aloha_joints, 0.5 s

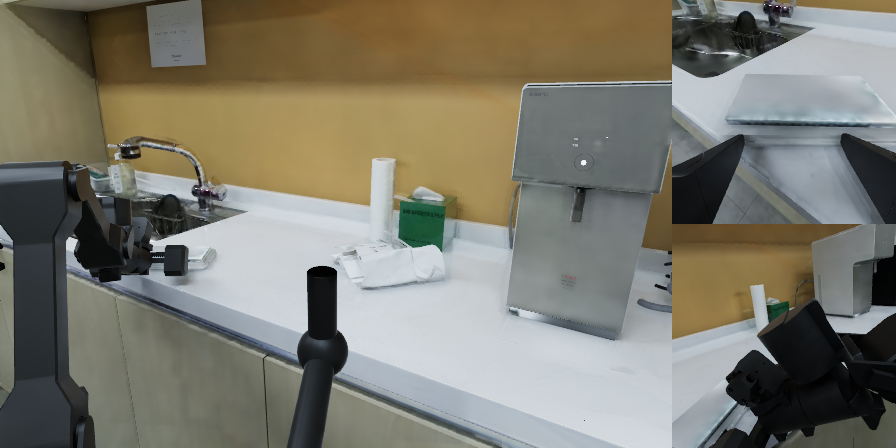R joints 47 116 67 21 12 6, 399 379 19, 74 49 -46, 56 -83 1, 85. Camera -128 -426 381, 81 51 -29, 54 -84 0
[0.826, 2.025, 1.161, 0.375, 0.212, 0.101, 0.99]

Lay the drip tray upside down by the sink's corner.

[0.816, 2.056, 1.209, 0.361, 0.196, 0.088, 0.99]
